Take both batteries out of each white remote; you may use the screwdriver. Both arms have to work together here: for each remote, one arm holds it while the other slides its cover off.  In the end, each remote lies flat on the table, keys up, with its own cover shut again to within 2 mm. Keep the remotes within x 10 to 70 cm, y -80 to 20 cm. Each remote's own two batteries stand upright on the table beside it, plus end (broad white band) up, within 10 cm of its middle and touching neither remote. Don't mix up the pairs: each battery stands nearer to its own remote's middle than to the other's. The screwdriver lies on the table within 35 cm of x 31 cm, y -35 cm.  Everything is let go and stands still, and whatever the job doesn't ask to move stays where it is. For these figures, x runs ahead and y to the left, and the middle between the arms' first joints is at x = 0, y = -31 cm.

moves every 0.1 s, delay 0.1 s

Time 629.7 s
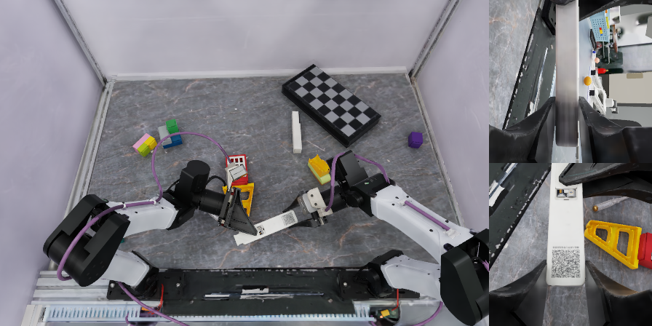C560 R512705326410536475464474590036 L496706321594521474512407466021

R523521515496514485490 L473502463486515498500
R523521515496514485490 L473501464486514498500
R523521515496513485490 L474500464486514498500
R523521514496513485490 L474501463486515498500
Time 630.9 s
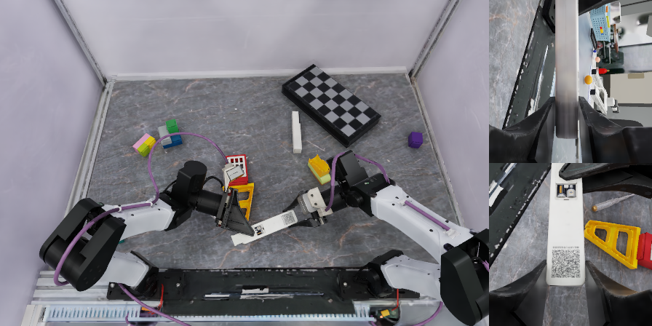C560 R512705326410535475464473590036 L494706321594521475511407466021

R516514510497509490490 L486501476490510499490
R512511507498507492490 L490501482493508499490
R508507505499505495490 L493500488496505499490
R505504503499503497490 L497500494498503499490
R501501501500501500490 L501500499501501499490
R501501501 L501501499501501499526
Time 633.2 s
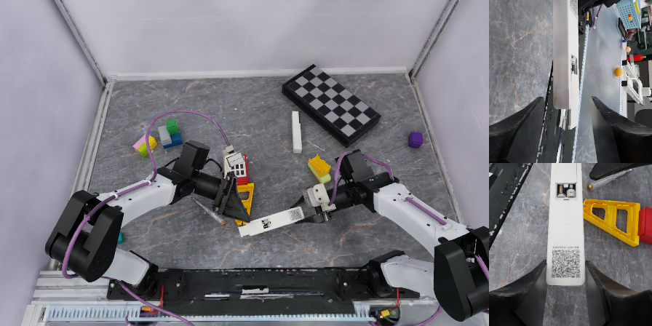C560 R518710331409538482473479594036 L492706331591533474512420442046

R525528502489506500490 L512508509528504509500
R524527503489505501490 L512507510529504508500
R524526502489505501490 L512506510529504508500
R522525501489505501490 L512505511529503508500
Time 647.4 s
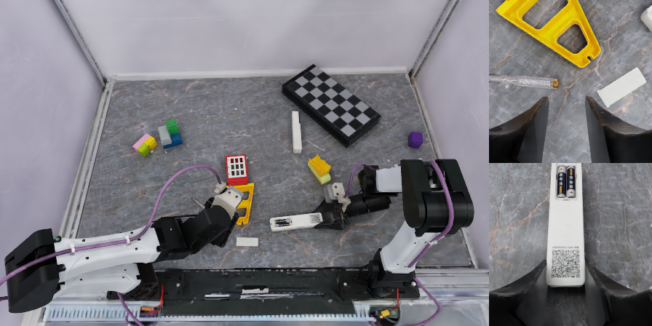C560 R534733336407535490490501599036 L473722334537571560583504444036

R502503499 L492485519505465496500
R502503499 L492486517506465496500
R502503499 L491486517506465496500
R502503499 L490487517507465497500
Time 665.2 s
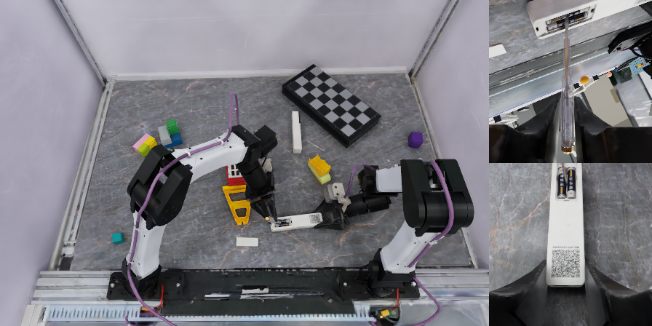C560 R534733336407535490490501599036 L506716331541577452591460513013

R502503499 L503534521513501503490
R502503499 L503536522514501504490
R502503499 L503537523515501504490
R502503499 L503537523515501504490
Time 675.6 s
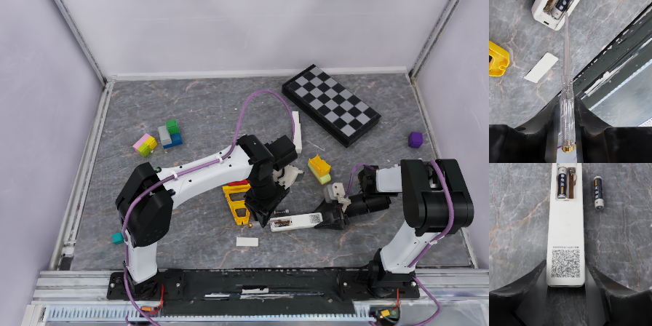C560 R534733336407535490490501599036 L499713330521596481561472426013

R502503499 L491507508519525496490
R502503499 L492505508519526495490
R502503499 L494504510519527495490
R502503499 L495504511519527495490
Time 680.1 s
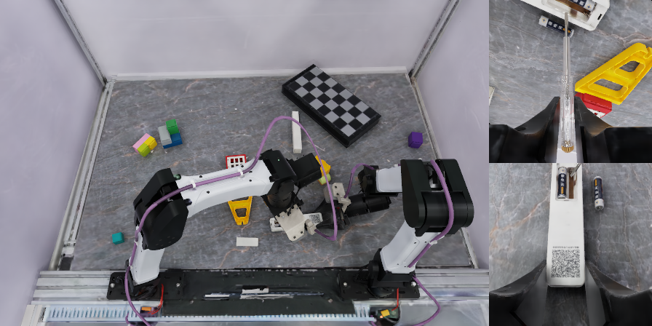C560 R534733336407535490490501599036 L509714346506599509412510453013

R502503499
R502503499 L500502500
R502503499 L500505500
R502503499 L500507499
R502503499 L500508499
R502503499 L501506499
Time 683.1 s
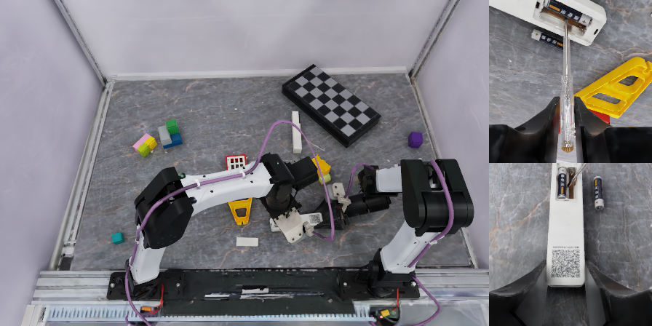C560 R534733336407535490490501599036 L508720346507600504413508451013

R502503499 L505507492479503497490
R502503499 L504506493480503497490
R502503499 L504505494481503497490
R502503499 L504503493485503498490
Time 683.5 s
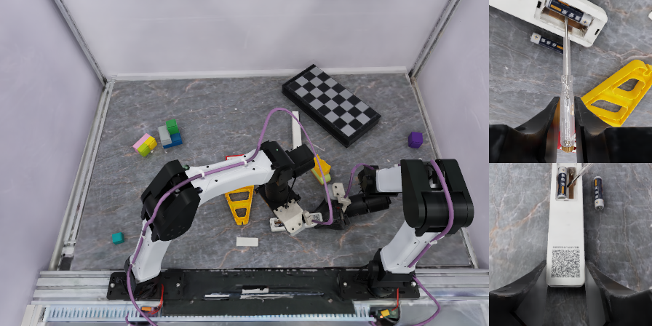C560 R534733336407535490490501599036 L508722347508599490413502450013

R502503499 L503503494486503498490
R502503499 L503502496487503498490
R502503499 L502502497487503498490
R502503499 L502502496489502498490
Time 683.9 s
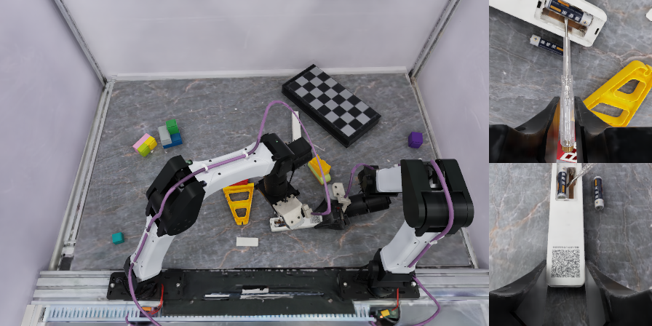C560 R534733336407535490490501599036 L508723348508598481413498451013

R502503499 L502500495492502498490
R502503499 L502499495495502499490
R502503499 L502499495495502499490
R502503499 L502499495495502499490
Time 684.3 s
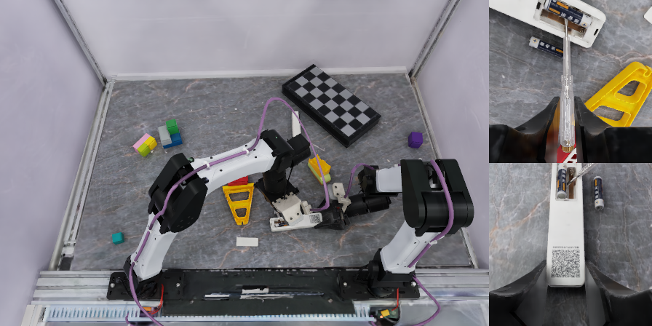C560 R534733336407535490490501599036 L508723348509597477413497451013

R502503499 L503499495495502499490
R502503499 L502498496496501499490
R502503499 L501498497497500499490
R502503499 L500498497
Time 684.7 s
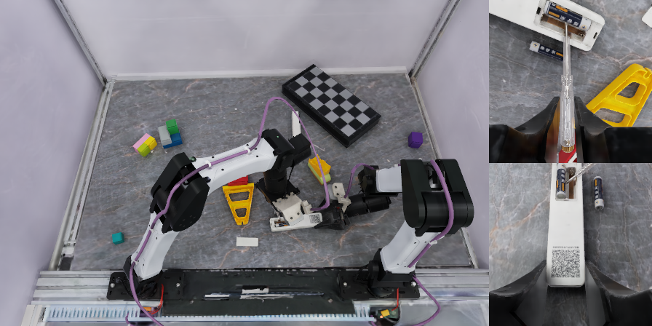C560 R534733336407535490490501599036 L509723348509596475412496453013

R502503499
R502503499 L501499499
R502503499 L501499499
R502503499 L501499499
R502503499
R502503499
R502503499
R502503499 L500495496507498501490
R502503499 L499491494515495503490
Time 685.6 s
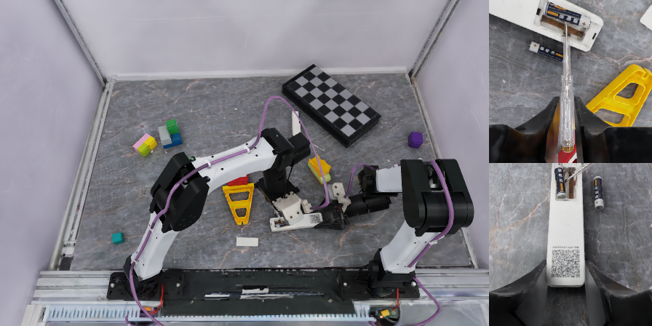C560 R534733336407535490490501599036 L509723347509596474412495452013

R502503499 L497488492521492503490
R502503499 L497483490526490503490
R502503499 L497483489527489502490
R502503499 L497484488526488502490
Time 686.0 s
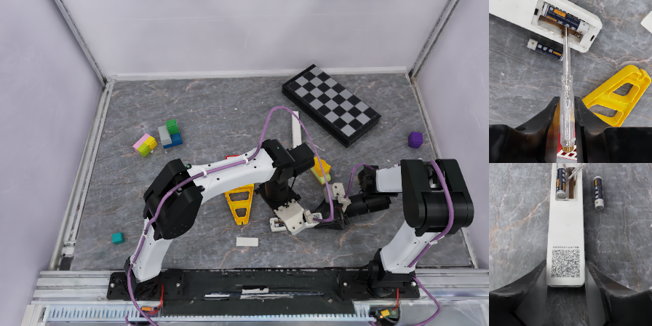C560 R534733336407535490490501599036 L508722345507599490415501448013

R502503499 L497486487526488501490
R502503499 L497487487526488500490
R502503499 L497489486526488498490
R502503499 L497490486525488497490
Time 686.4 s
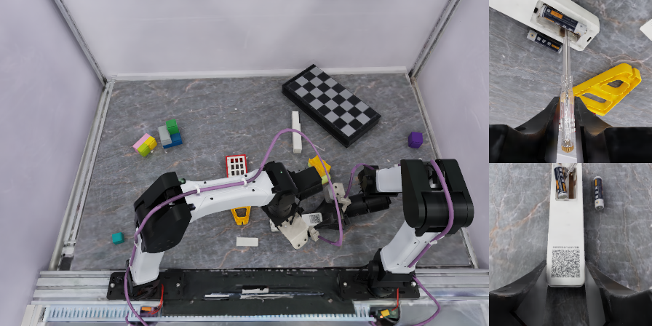C560 R534733336407535490490501599036 L508719342504599514419511443013

R502503499 L498491490519490497490
R502503499 L498492494512493496490
R502503499 L498491497507495496490
R502503499 L498489498505497495490
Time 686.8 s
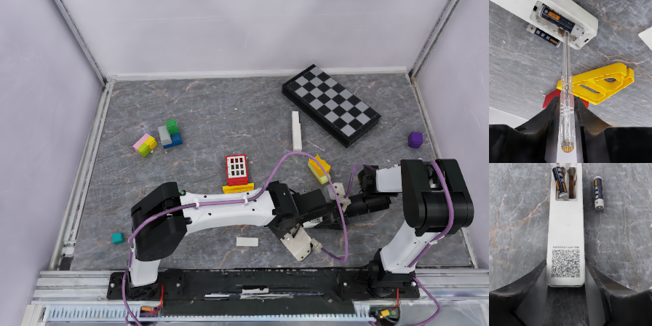C560 R534733336407535490490501599036 L507718339502596529423520440013

R502503499 L499487499505497494490
R502503499 L499485499505498494490
R502503499 L500486498505498495490
R502503499 L501489498505499495490
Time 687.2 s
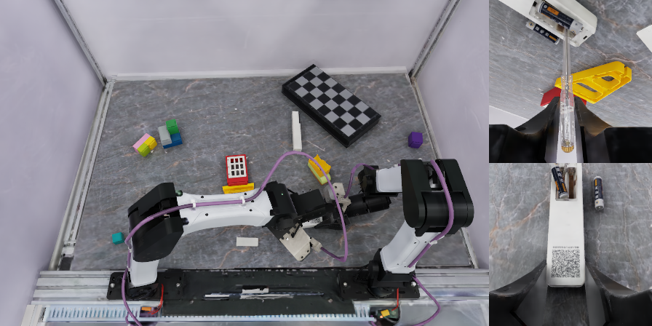C560 R534733336407535490490501599036 L506716339503596529423521439013

R502503499 L501491496505500496490
R502503499 L501491494504500496490
R502503499 L502492491504501496490
R502503499 L502492489504502496490
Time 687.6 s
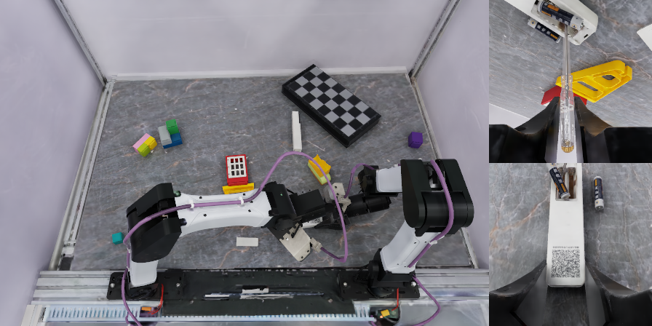C560 R534733336407535490490501599036 L506716338504595530424522439013

R502503499 L502492489503502496490
R502503499 L502492489503502496490
R502503499 L501493491502501497490
R502503499 L501494492502501497490
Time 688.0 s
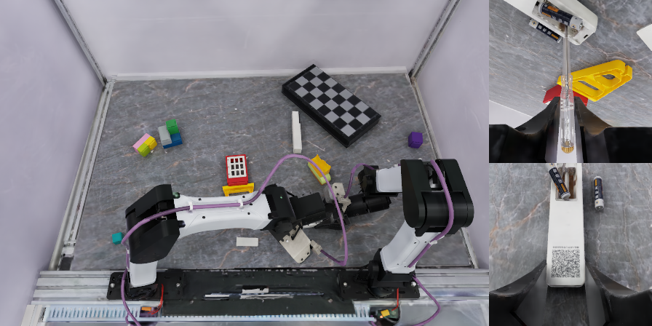C560 R534733336407535490490501599036 L507715338504595532423524441013

R502503499 L501494492502501497490
R502503499 L501494492501501497490
R502503499 L501494493501500497490
R502503499 L501496495
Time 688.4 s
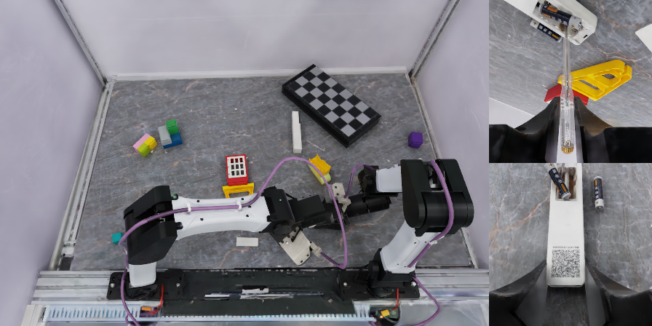C560 R534733336407535490490501599036 L507714336506594533422525442013

R502503500 L500499498
R502503500 L499501503
R502503500 L498500509502498500490
R502503500 L498499510503498500490
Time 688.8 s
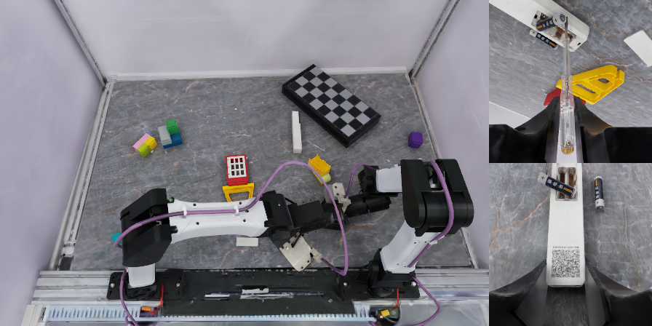C560 R534733336407535490490501599036 L508714333508595530422525443013

R502503500 L499499509503498500490
R502503500 L491488508503498500490
R502503500 L483477507502498499490
R502503500 L474476510502492494490
R502503500 L467480512501486490490
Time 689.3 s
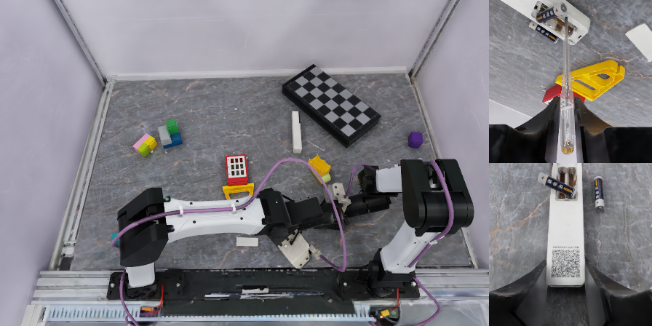C560 R534733336407535490490501599036 L505711334509595531424527441013

R502503500 L465492515500481487490
R502503500 L469501516499479486490
R502503500 L477506516499478483490
R502503500 L482506515499478481490
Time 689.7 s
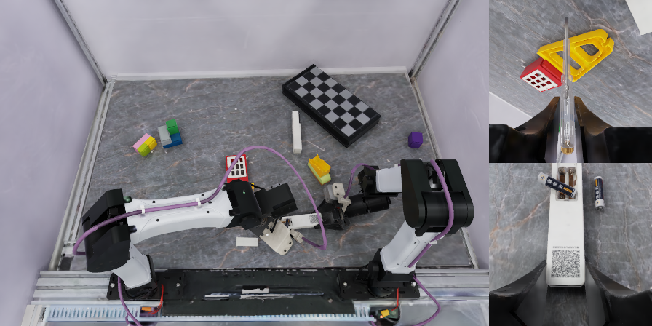C560 R534733336407535490490501599036 L492708339511593534438533429013

R502503500 L485505514499479479490
R503503500 L487504514499479479490
R503503500 L489504513499479478490
R502503500 L491505514499479478490
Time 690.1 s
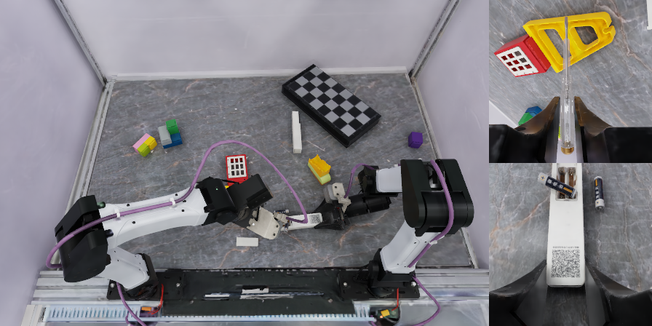C560 R534733336407535490490501599036 L482710343518591537462541417013

R502503499 L491506513499479478490
R502503499 L492505514500479478490
R502503500 L494504514500479478490
R502503500 L495504515500479478490
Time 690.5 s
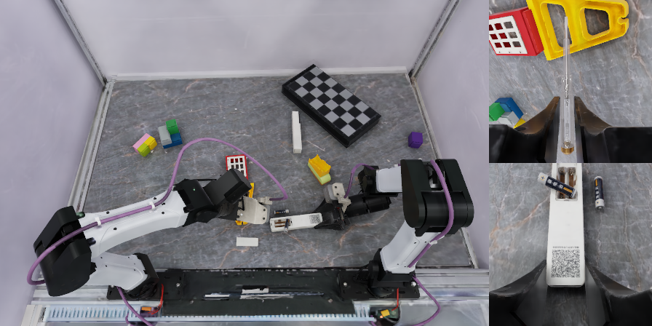C560 R534733336407535490490501599036 L474713347524588541489544411013

R502503500 L496504515500479478490
R502503500 L496504515500479478490
R502503500 L497503515500479478490
R502503500 L498502516501479478490
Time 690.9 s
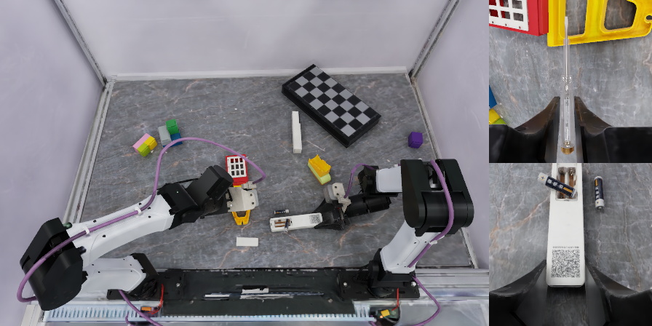C560 R534733336407535490490501599036 L467715350528584547517543411013

R502503500 L500501517501479477490
R502503500 L500502518501479477490
R502503500 L501501519501479477490
R502503500 L501500519502479477490
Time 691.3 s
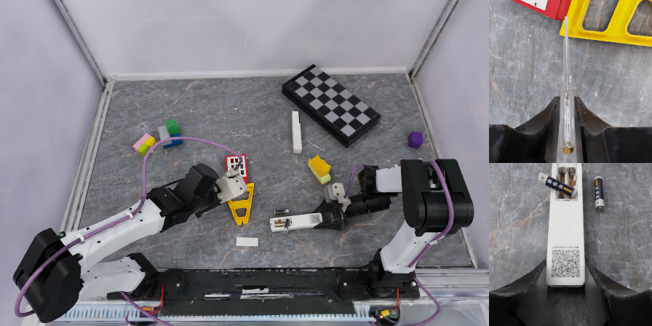C560 R534733336407535490490501599036 L461718354530579553547537420013

R502503500 L503500520502480477490
R502503500 L503499520502479477490
R502503500 L503499522502479477490
R502503500 L503499523503479477490
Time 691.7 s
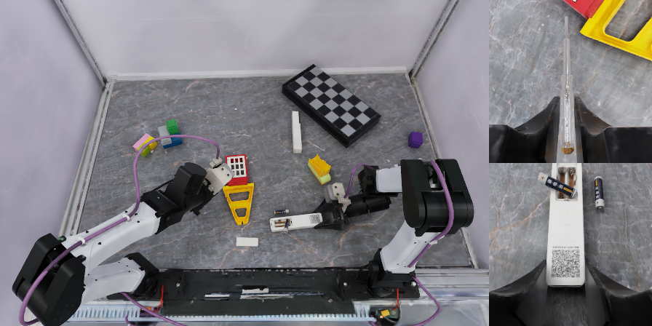C560 R534733336407535490490501599036 L457721357530575559566528431013

R502503500 L503500523503479478490
R502503500 L504500524503479478490
R502503500 L506503523503479478490
R502503500 L506506523502479479490
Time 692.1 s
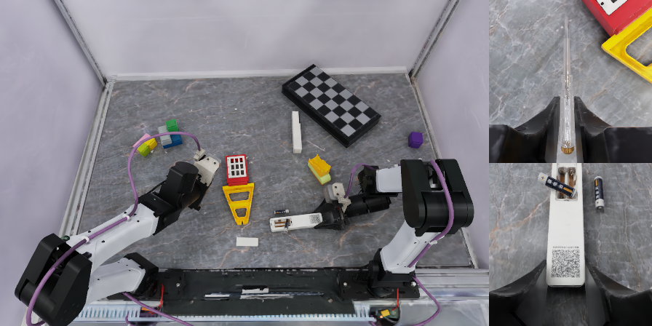C560 R534733336407535490490501599036 L455723361528570566584515448013

R502503500 L506511520503485484490
R503503500 L505511519504490489490
R502503500 L504508516505495493490
R502503500 L504505515506497495490
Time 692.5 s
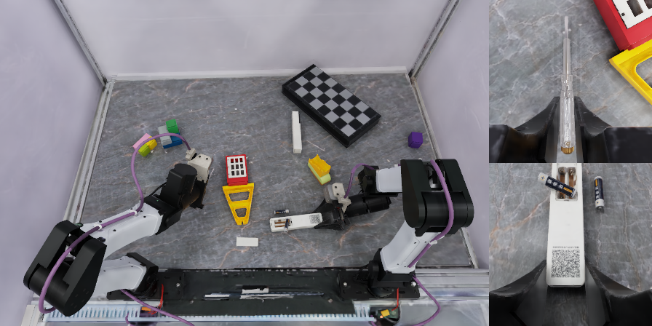C560 R534733336407535490490501599036 L454729363527568568592503460013

R502503499 L505502514506498496490
R502503500 L506503512505499497490
R502503500 L505504511505499497490
R502503500 L504505510504499498490
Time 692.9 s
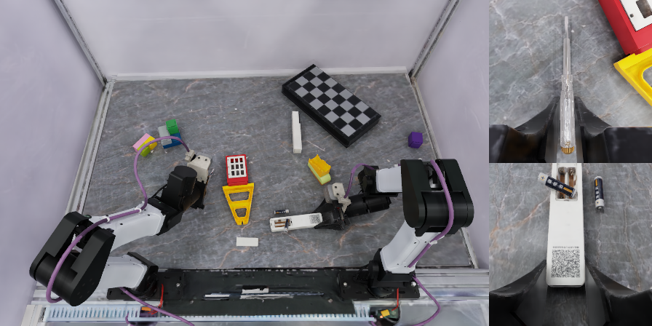C560 R534733336407535490490501599036 L455731364527567569592502462013

R502503500 L504505509504500498490
R502503500 L504504509504500498490
R502503500 L504501509504500498490
R502503500 L503499509504500498490
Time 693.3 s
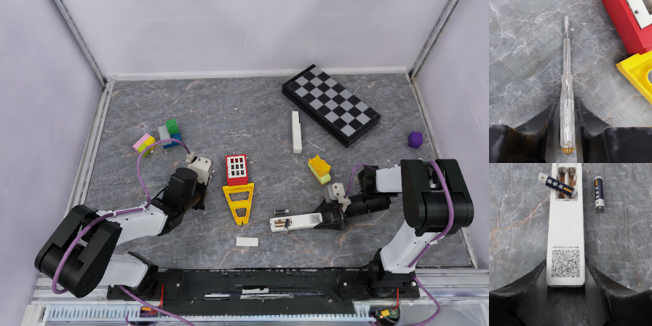C560 R534733336407535490490501599036 L455734364527566570592502462013

R502503500 L503499507503500499490
R502503500 L502499507503500499490
R502503500 L503499506
R502503500 L503499506
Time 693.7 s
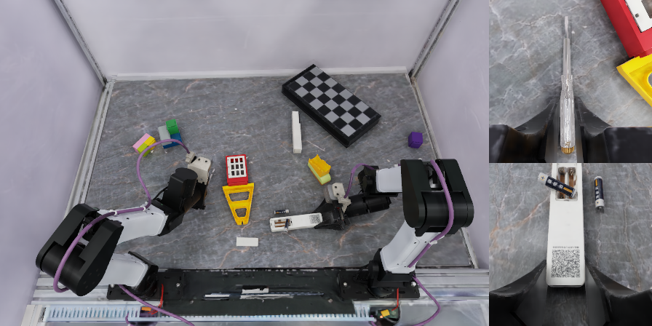C560 R534733336407535490490501599036 L455734365528565570593502462013

R502503500 L503499505
R502503500 L501499504
R503503500 L501499502
R502503500
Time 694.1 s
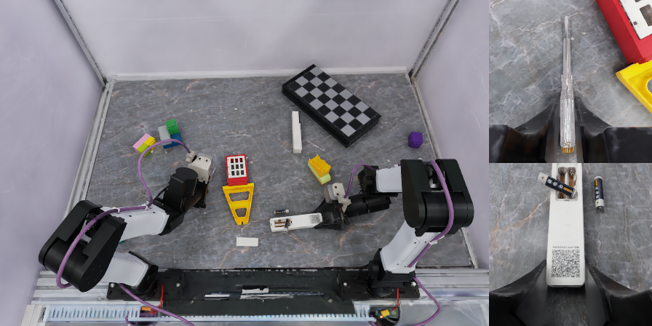C560 R534733336407535490490501599036 L456734366528564572593501462013

R502503500
R502503499
R502503500
R502503500 L500500500500500500517
R502503500 L499500500500500500518
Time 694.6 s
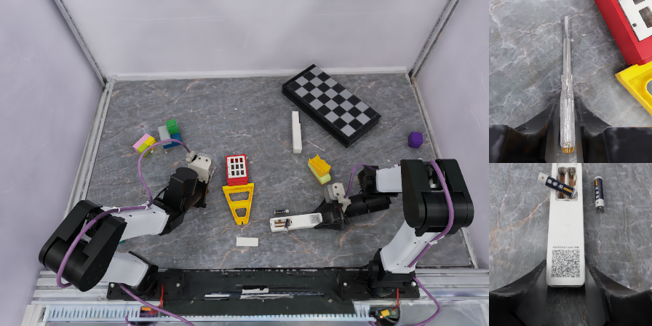C560 R534733336407535490490501599036 L456733366528564572593501462014

R502503500 L499500500500500500516
R502503500
R502503500
R502503500
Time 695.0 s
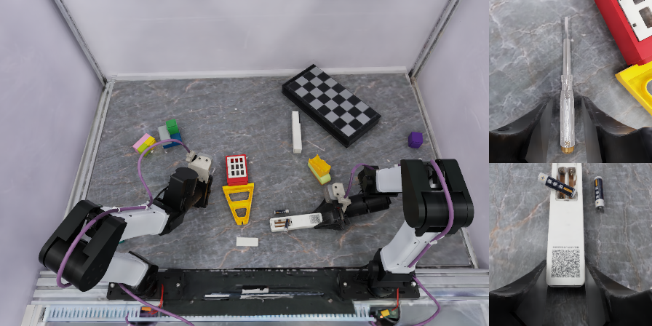C560 R534733336407535490490501599036 L456733366528564572593501462030

R503503500
R502503500 L507480496
R502503500 L515459492500499500500
R502503499 L528450485
R502503500 L540449482500497499500
R502503500 L539475475497495501500
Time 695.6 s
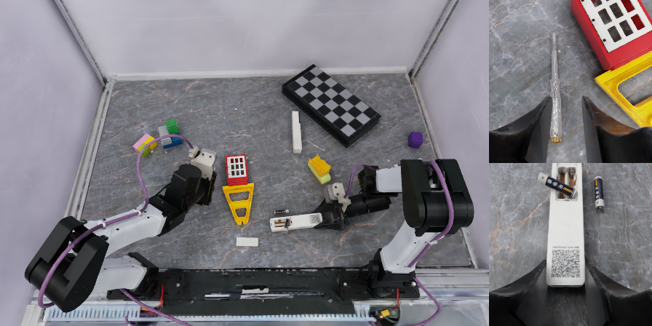C560 R534733336407535490490501599036 L462722365531560574592501460030

R502503500 L532498472494492504500
R502503500 L528506474495491504500
R502503500 L518504484497491503500
R502503500 L522497488499491500500
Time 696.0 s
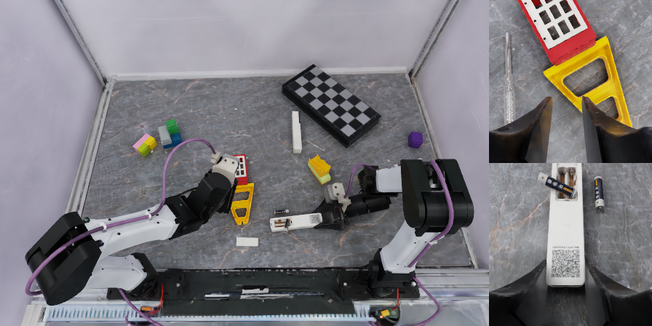C560 R534733336407535490490501599036 L475720356530564571591502459030

R502503500 L527494488500491499500
R503503500 L536494484501492499500
R502503500 L528495486501493499500
R502503500 L525496486501492500500
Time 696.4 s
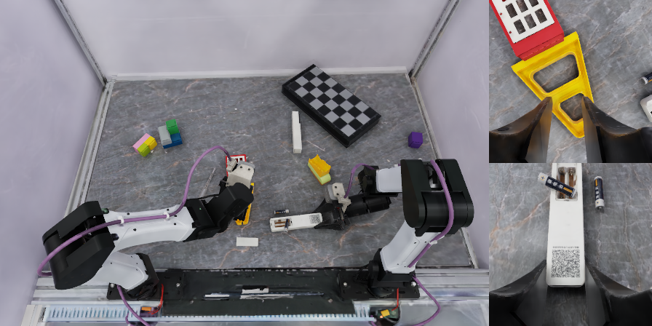C560 R534733336407535490490501599036 L485720350528565571592502461030

R502503499 L526496486501491500500
R502503500 L535496483501492500500
R502503500 L528496485501494500500
R502503500 L524497486501493500500
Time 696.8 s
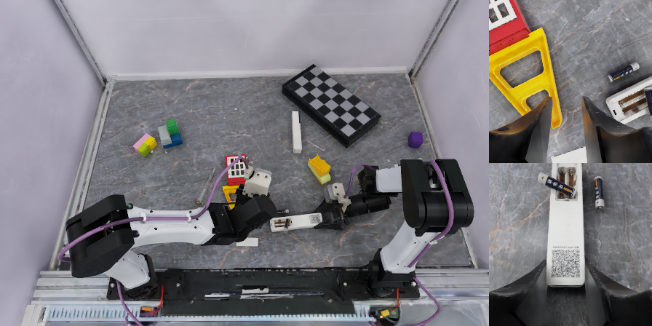C560 R534733336407535490490501599036 L495721345527565571593502464030

R502503500 L524496486502492501500
R502503500 L532496482502493501500
R502503500 L526497484502495501500
R502503500 L518497487502494501500
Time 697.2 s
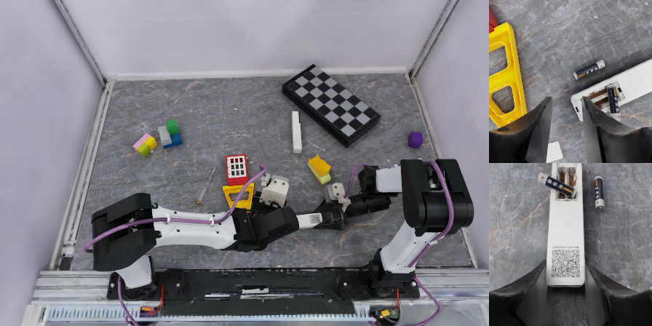C560 R534733336407535490490501599036 L505721340525565572594501466030

R502503500 L512497491502494502500
R502503500 L514496491503495502500
R503503500 L514496490503496502500
R503503500 L509497492503496502500
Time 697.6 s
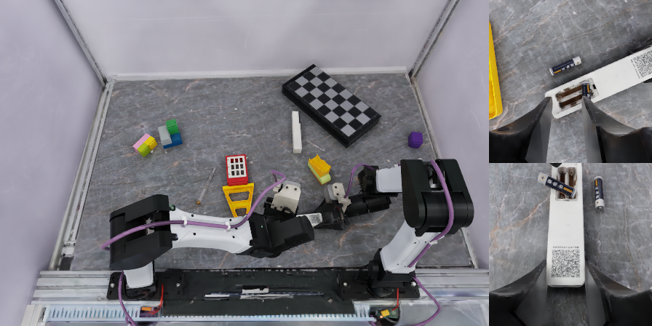C560 R534733336407535490490501599036 L511722337524565572595500468030

R502503500 L507496494503496502500
R502503499 L505496495503496502500
R502503499 L505495495503497502500
R502503500 L506495495503497502500
